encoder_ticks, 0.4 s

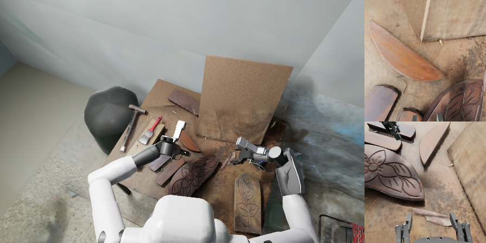R joints 19 56 -19 -89 11 26 69, 450 -255 157, 25 57 -78, 92 -38 2, 66. L joints -57 29 75 -87 -125 42 51, 460 16 98, 21 -34 -92, -27 -92 28, 35. Camera 18 25 1260, 49 1 -87, 7 -100 2
2267,2682,1833,1032,2169,2346,2839,66,1402,2382,2899,1053,631,2530,2623,35

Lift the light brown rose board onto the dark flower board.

2347,2700,1735,1062,2159,2273,2879,60,1425,2340,2901,1031,584,2480,2669,36
